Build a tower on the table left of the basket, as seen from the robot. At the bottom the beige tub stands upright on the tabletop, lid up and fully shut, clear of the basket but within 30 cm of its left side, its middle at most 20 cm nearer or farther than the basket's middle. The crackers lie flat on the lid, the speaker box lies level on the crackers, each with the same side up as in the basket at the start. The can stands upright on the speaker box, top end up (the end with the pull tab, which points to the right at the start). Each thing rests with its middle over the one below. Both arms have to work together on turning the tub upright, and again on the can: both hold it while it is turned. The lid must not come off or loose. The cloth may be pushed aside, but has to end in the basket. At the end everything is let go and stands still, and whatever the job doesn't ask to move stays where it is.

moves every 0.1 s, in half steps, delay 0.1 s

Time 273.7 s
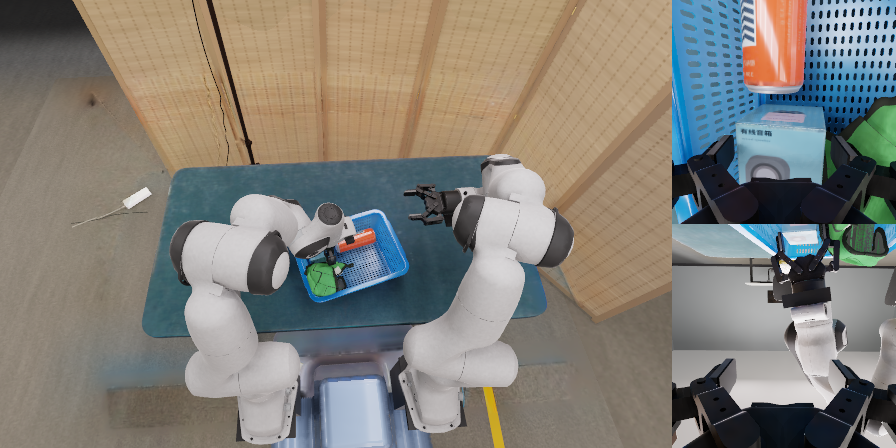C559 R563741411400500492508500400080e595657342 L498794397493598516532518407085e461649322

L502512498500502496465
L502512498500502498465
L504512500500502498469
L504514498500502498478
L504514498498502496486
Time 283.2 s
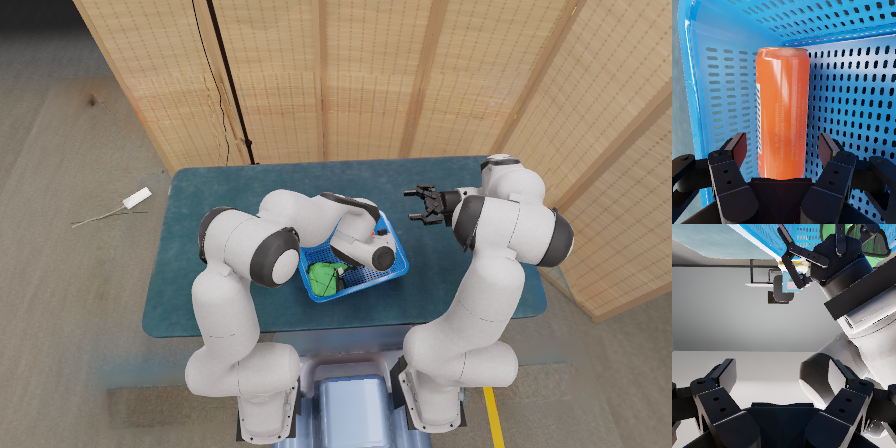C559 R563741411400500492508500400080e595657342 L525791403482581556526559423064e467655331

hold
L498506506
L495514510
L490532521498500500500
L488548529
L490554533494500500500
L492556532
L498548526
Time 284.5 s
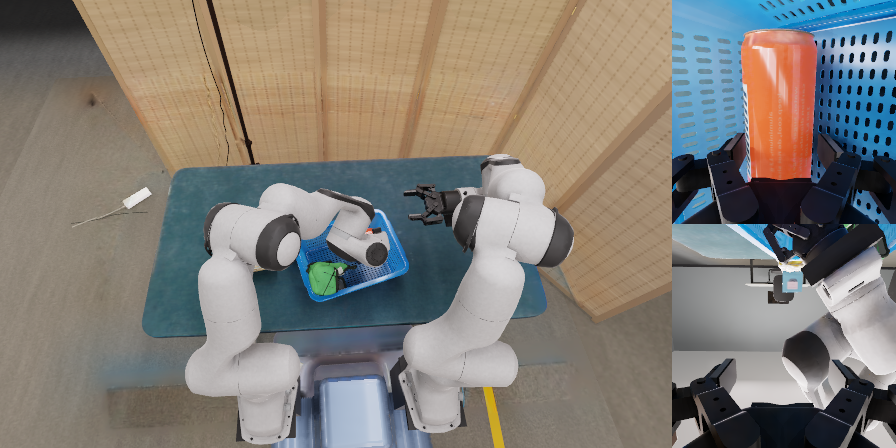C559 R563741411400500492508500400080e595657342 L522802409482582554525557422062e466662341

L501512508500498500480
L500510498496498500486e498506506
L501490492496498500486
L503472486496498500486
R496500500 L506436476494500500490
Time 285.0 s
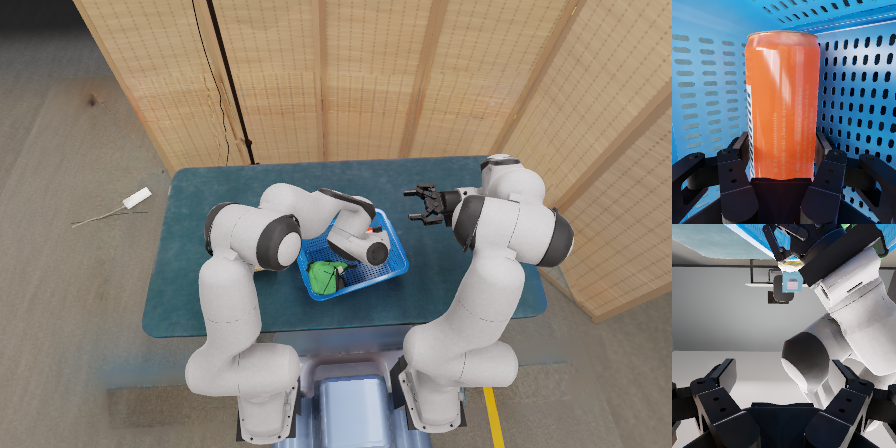C559 R563741411400500492508500400080e595657342 L522801410481581555526558423054e466662340

R494500500 L508400466492504499490
R478502498 L507362460484510499490
R462504497 L497336460480516499490
R442508498 L474324470476522498490
R428508499 L455332481476524498490
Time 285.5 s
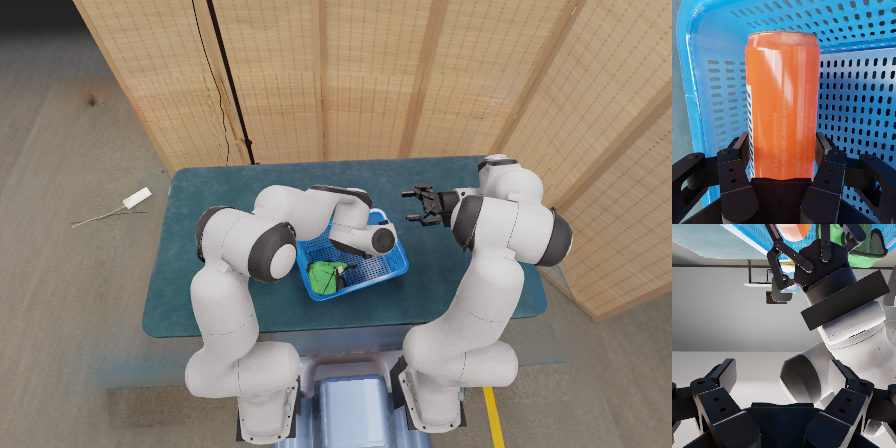C559 R560742410400500491509500400080e594657342 L527787406485588546526548416054e465655331

R442504502 L451372489484520501490
R440502500 L442386494486518501490
R462498503 L452418493490516501490
R454500503 L452410497486518499490
R466498506 L460422499492516499490
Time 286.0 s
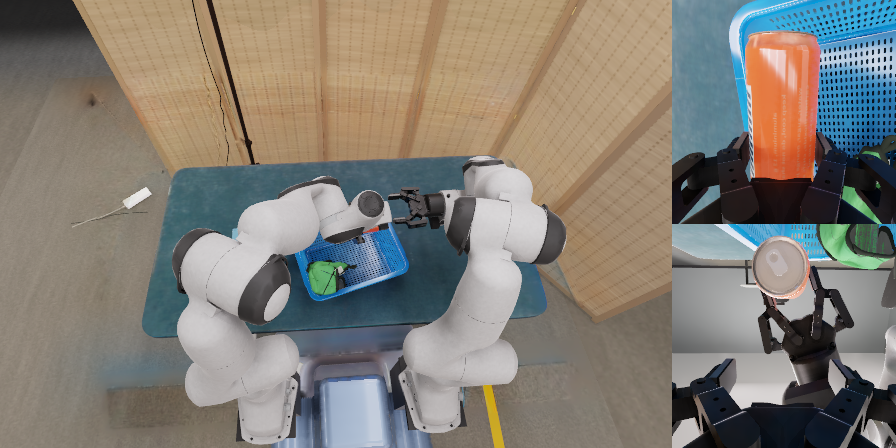C559 R551744409401501489511500401080e591656341 L523768405491594534519535408054e464645312

R456500505 L454406505488518497490
R446502504 L447392506484518497490
R448502504 L449398507486516499490
R454500503 L459404511490514499490
R472498504 L479432507496510500490
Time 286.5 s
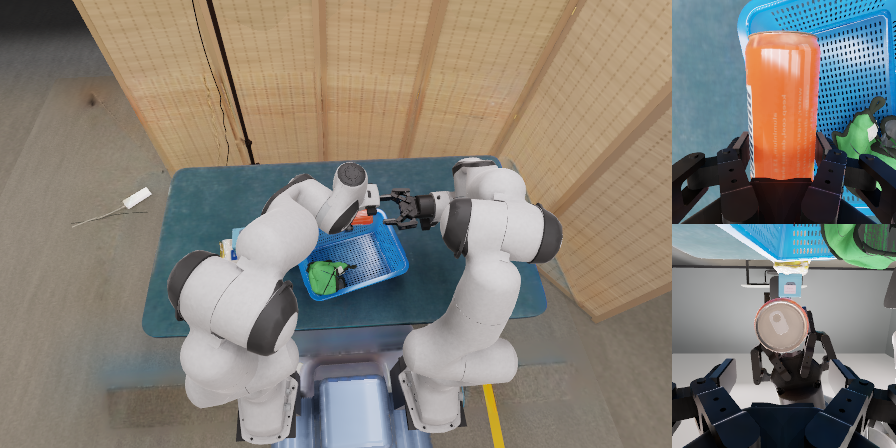C559 R542745409401501490510500401080e589655340 L515754406497598522512522403054e468642299

R485494507 L494456500498508498490
R495494510 L500472496500506498490
R497494510 L500478494
R497494510 L498478496
R497494510 L498478496
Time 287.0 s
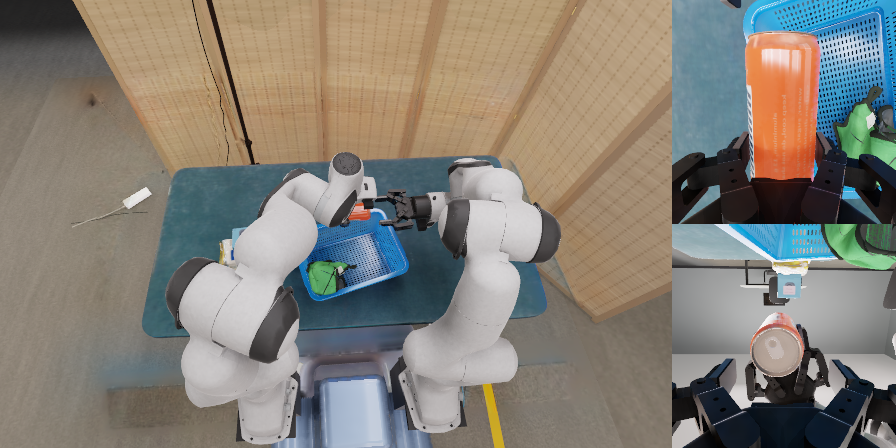C559 R540745408401501490510500401080e588655340 L513749407498598520509520402054e469642296

R497494508 L496480498
R498496504 L496484498
R498496502 L496490498
L498496498
hold
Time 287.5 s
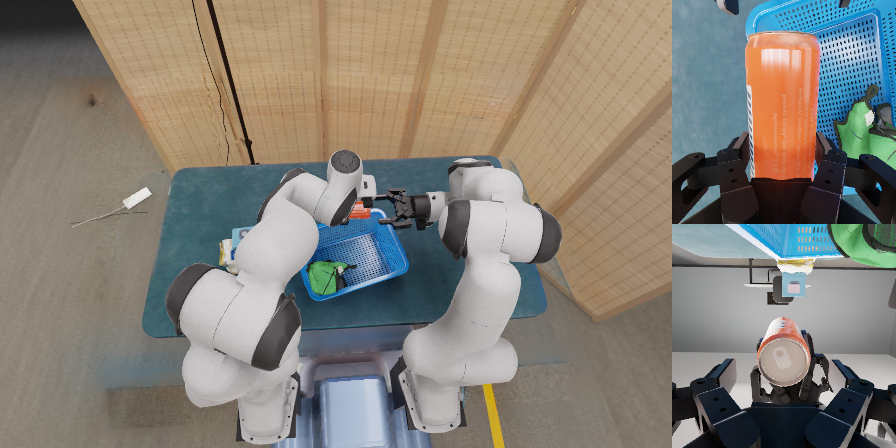C559 R539745409400500492508500400080e588654339 L513746407499598521508521403054e469641293

L498506500
L498508500
L500508500
L500506500
L502504502
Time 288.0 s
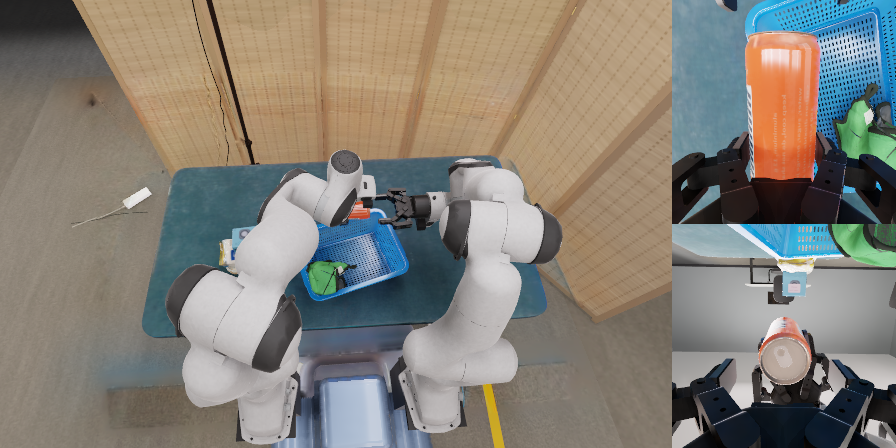C559 R539745409400500492508500400080e588654339 L513746406498598521508521402054e470641293

L502502502
L504502502
L504502502
R494500500 L504502502
R488500499 L504502502
R470500498 L502502502
R456498495 L502502504
R446498494 L502500504
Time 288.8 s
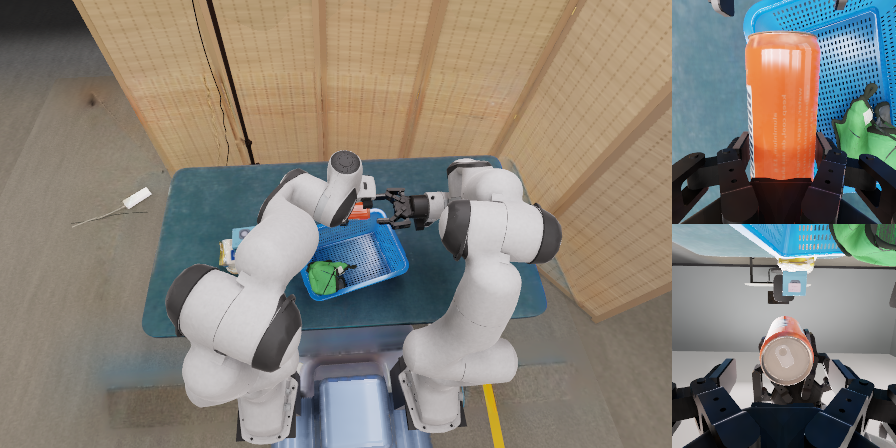C559 R538745409400500492508500400080e588654339 L513747406498598520508520402054e470641293

R440498492 L502500504
R448498492
R458498493
R474498496500500498460
R488498497500500498460
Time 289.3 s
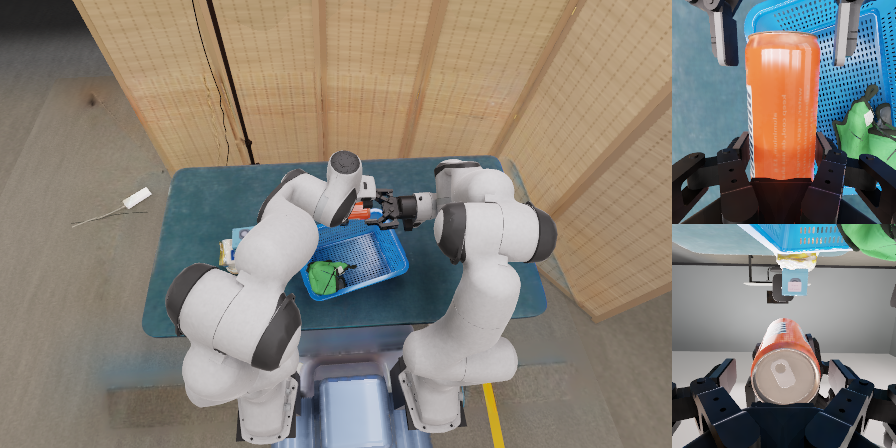C559 R528744408400500492508500400079e585653338 L513747407499598520508520402054e469641293

R496498500500500498460
R498500500498500498460
R494496500500500494460 L496498502502500496490
R490494501501498490460 L494498498503498492490
R472484502506494474460 L478496498508494476490
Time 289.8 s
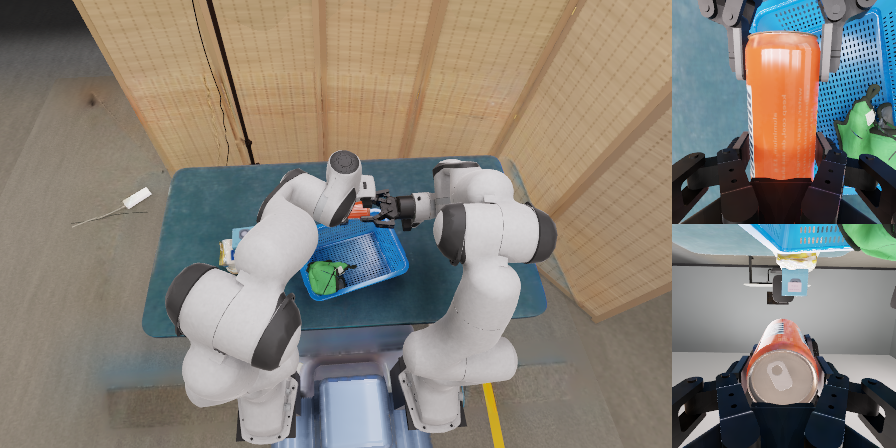C559 R528744408400501492508501400054e584652337 L513747407499598521508521403054e469641293

R456476501509492461460 L464496496511492463490
R436464500514488445490 L448492492516486447490
R424454497519484435490 L439484490520484439490
R416450494521482431490 L435480487523482435490
R414448494523480429490 L435478487523480435490
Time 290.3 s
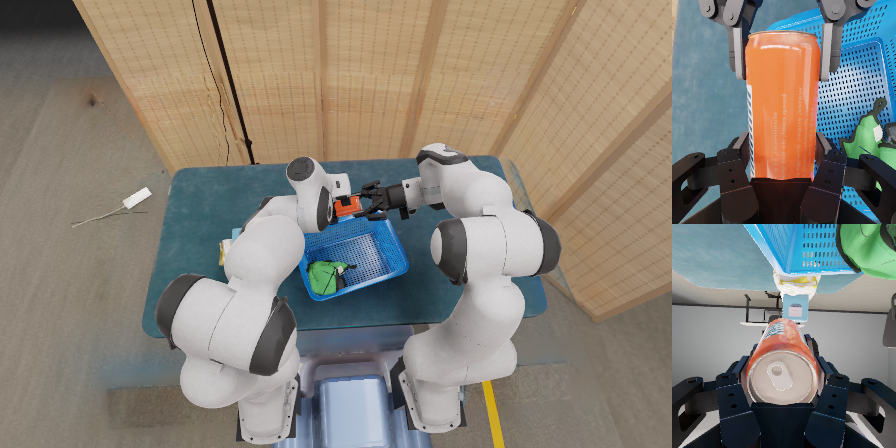C559 R519741410405529489513503401054e580647326 L506747409526593527518523404054e467641289

R414452492521480429490 L439478488523480435490
R414454494521482431490 L441480490521482433490
R414458494519482431490 L442482492521482433490
R414460496517484431490 L442480494521484431490
R412462498517484431490 L442478498521484431490
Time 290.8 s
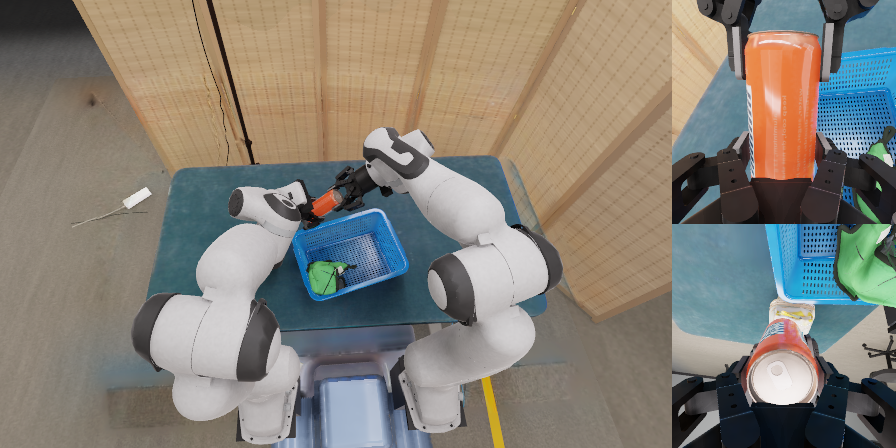C559 R503733409429569487526509404054e575642312 L494745408558570542538522410054e461640285

R410464500517484431490 L442478500521484429490
R408466502517486431490 L442478502523484429490
R406472503517484431490 L439480506523484429490
R403480507517484433490 L437484510521484429490
R403484511515484433490 L437488514519484429490
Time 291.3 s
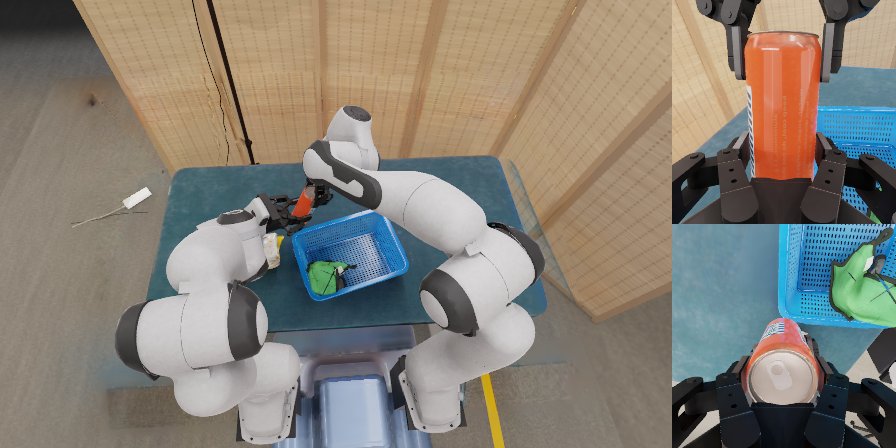C559 R487726407467594494537508407054e570643311 L484741407577534555554513417054e455640288

R417490514510486441490 L447490514516484437490
R431494517507488450490 L455492517512486447490
R455498519502492466490 L471496516506490464490
R475498518499496480490 L485496515504494476490
R489496519497498488490 L493492514503496486490
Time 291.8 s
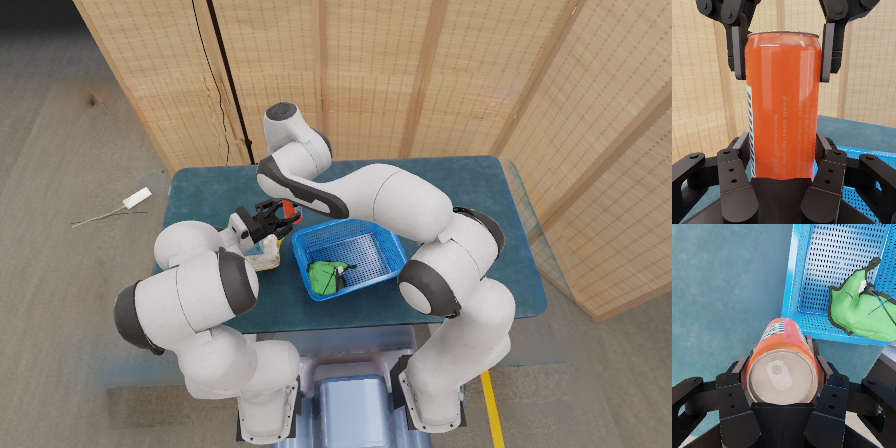C559 R474725406496600501545503411054e561647320 L475740408579505562562502421054e450642300

R497492516499500492490 L499490512503498490490
R497492514498500494490 L499488508503498490490
R499494510498500494490 L502490506503498492490
R499496510498500494490 L500492504503498492490
R497498508 L500496504
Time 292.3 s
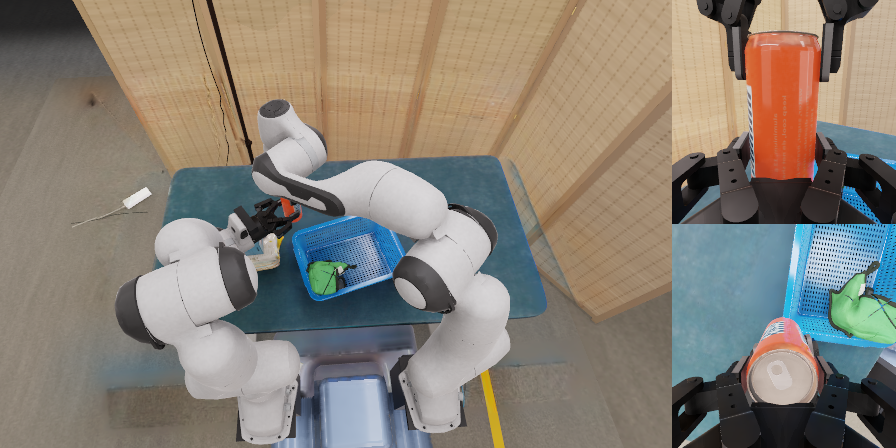C559 R474724408499600501546501411054e559648323 L475740409578502563563501422054e450642302

R500500506
R500500504
hold
hold
L502498496
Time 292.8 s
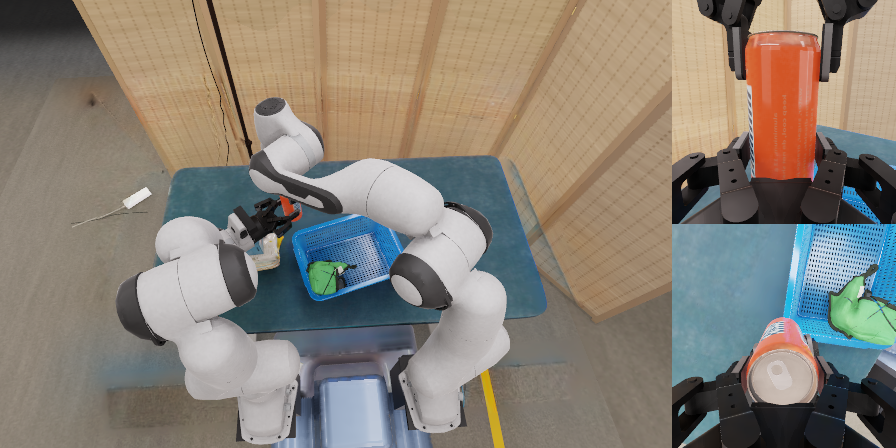C559 R473724408501600500546500411054e558649324 L474739409578500563563499422054e449642304

L502498496
L502498496
L502498496
L502498496
L502498496
R502500500500502500526 L502498496
R502500500500502500526 L502498496
R502500500500502500526 L502498496
R502502500500498500520
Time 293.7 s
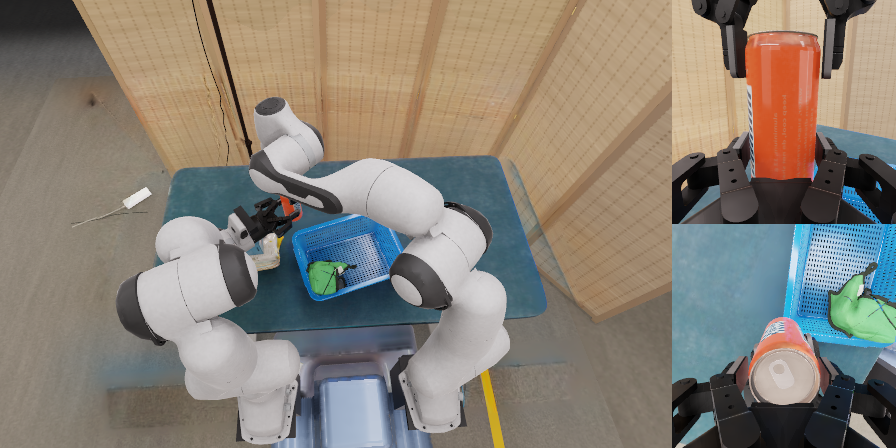C559 R473724409501600500544500410065e558649324 L475739409578500563563501422054e449642304

R502502498500496500511 L498496498
R502502498 L496496500
R502504498 L496494500
R502502498 L496494500
R502502498 L496496500
R502504498 L496496500
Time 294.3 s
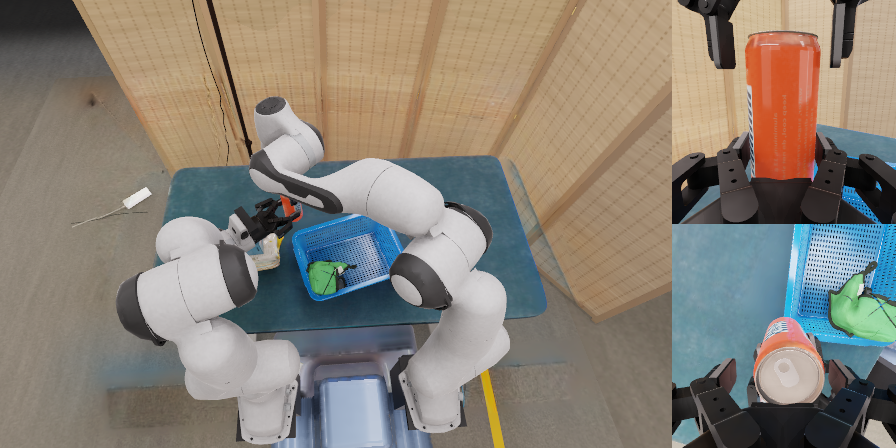C559 R473723409501600500544500410080e558649324 L475739409578500563563501422054e449642304

R502502498
R502502498
hold
hold
R502498498
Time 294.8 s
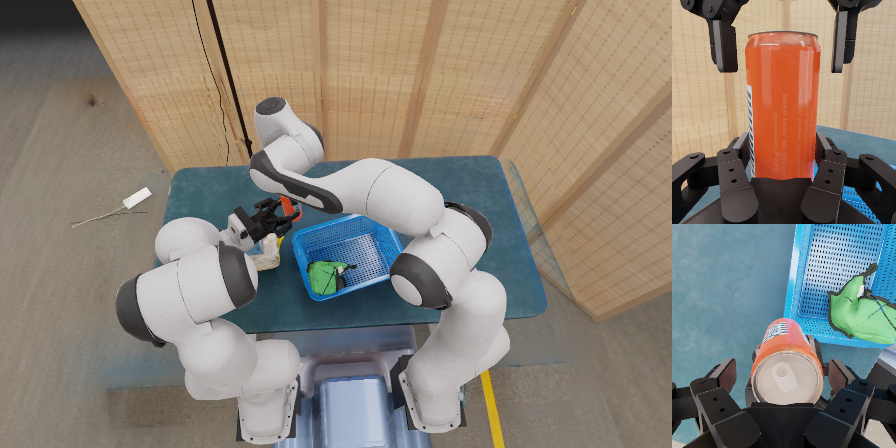C559 R473724409501600500545500411080e558649324 L475739409578499563563500422054e449642303

R502476498 L492502495
R502454498 L486502493
R528428496 L458502475
R551408493 L431500459
R597412487 L398498439
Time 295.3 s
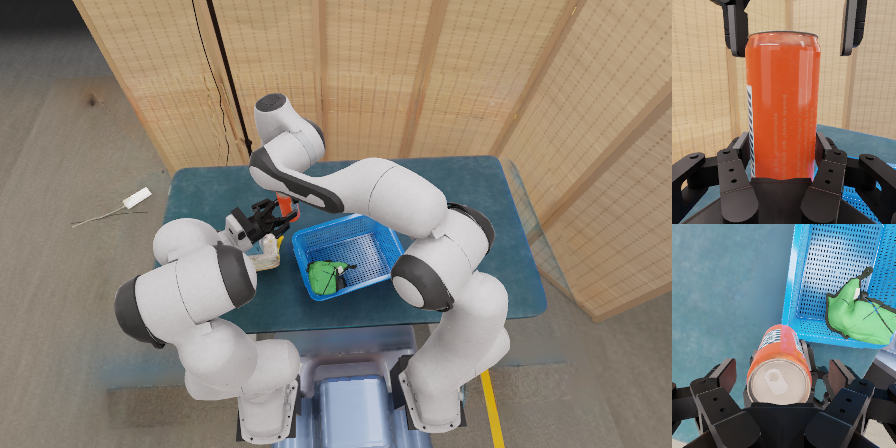C559 R475719408501600501545500411080e559648322 L471739408577500564564500423054e449642303

R634426479 L375496425502504502490
R640450476 L365498424
R634470469 L362502430
R590486470 L377512451
R550496473 L388524470500506500490
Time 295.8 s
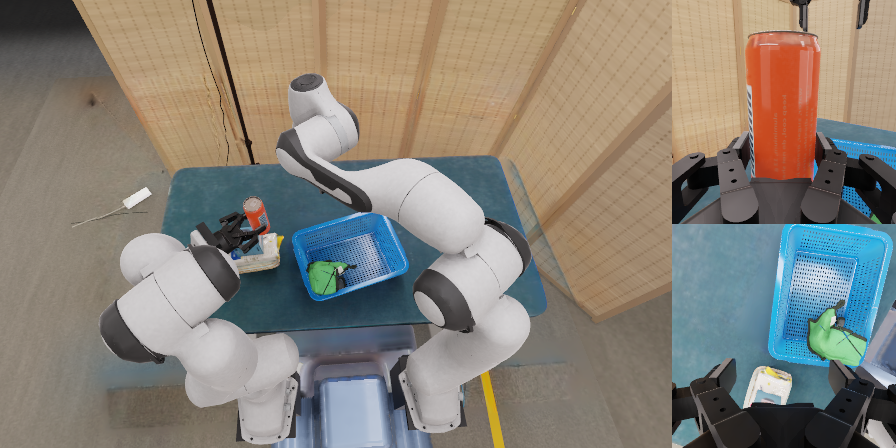C559 R497707408502600501545500411080e568643312 L447739395576500565565501424054e443642300

R518502477 L423538489498508500490
R501504484 L452550499498510500490
R497504492 L478552504498512500490
R494502496 L492550503500512500490
R492500495 L496540502502510502490
